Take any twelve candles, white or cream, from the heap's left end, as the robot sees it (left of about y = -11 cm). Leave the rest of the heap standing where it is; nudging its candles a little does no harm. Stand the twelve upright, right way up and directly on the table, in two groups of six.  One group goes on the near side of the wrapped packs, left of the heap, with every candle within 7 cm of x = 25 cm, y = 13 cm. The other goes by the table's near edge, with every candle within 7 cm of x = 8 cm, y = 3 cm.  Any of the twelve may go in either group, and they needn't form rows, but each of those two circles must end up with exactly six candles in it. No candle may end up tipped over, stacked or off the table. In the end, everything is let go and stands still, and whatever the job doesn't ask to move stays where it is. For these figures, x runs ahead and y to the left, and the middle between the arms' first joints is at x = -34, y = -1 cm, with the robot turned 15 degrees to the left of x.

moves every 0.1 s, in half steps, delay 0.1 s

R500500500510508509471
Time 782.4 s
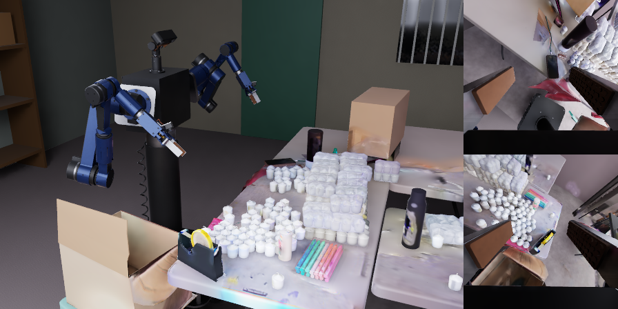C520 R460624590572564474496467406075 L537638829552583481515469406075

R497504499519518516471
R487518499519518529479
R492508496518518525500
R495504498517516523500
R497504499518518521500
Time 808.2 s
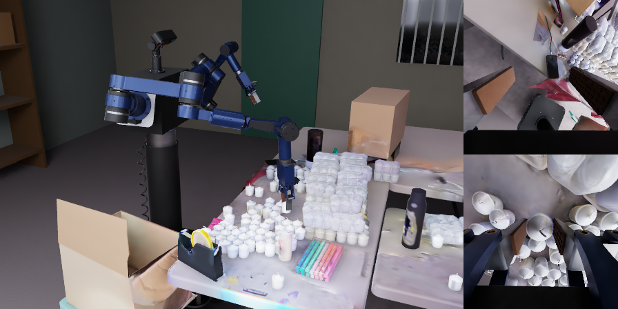C520 R554690638508600502526500403036 L537638829552583481515469406075

R502486499
hold
hold
R494500519500492500490
R476502567500468500490
R450502619500442500490
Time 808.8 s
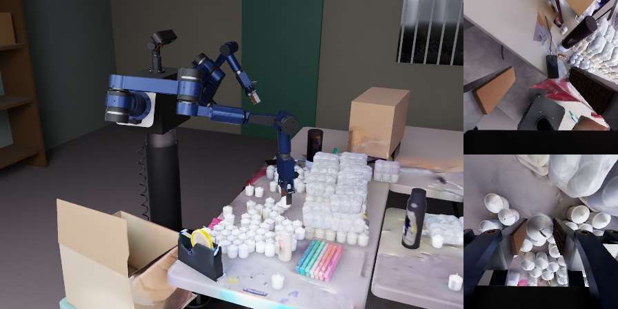C520 R551689643507600503535500406036 L537638829552583481515469406075

R425498648500428500490
R411496644500426500490
R414498619500436500490
R442498575500460500490
R476498528500484500490
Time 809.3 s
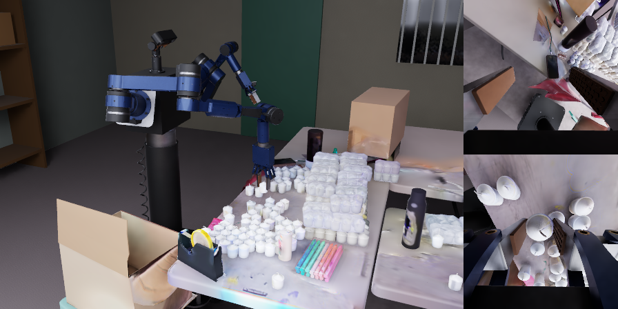C520 R531689676504600507581501441036 L537638829552583481515469406075

R495500504
hold
hold
hold
R501510504
R501522508
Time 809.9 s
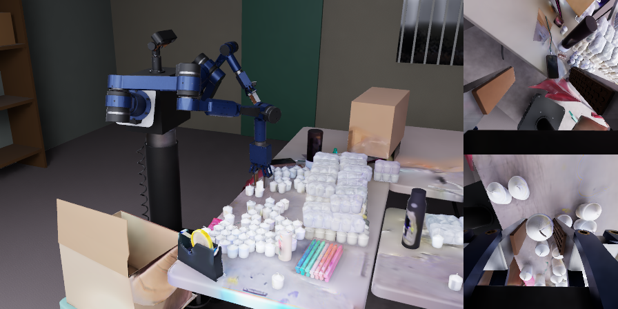C520 R531689676504600507581501442036 L537638829552583481515469406075

R501526508
R499526509
R499526509
R499526509
R501526508
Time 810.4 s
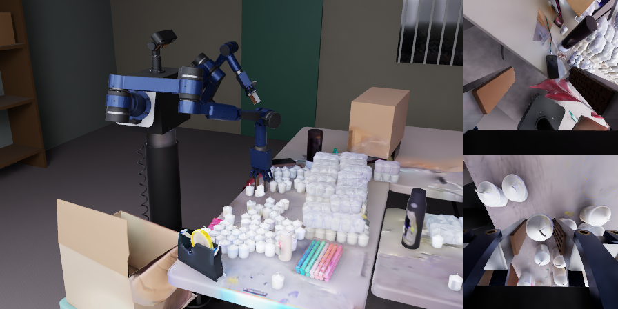C520 R531695678504600507581500442036 L537638829552583481515469406075

R501528508
R499528509
R499526509
R500522506
R500518504
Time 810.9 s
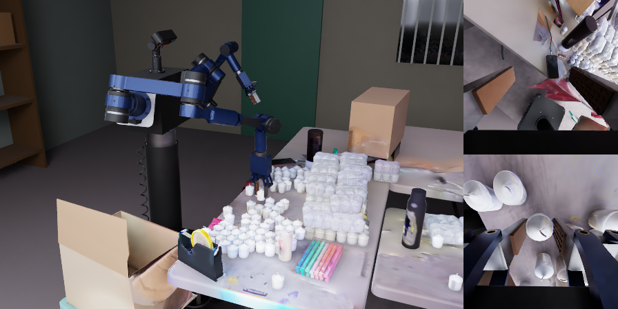C520 R532702680504600507581500442036 L537638829552583481515469406075

R500514504
R499512503
R500506500500500500514
R500502500500500500513
R501500502500500500510
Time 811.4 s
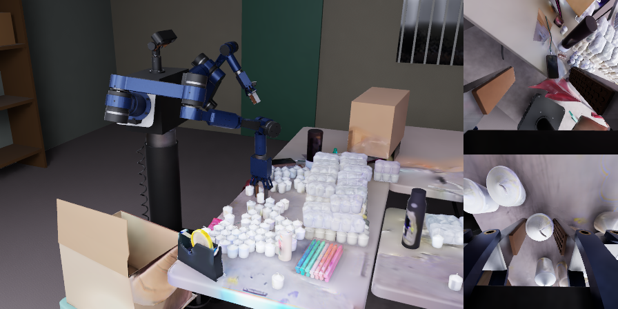C520 R532704680504600507581500442041 L537638829552583481515469406075

hold
hold
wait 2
R497466499
R497432497
R512426476
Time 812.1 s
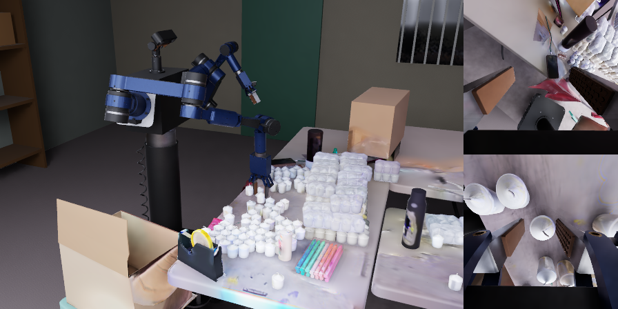C520 R531698681504600507582501443046 L537638829552583481515469406075

R523436457
R515464471
R505490492
hold
hold
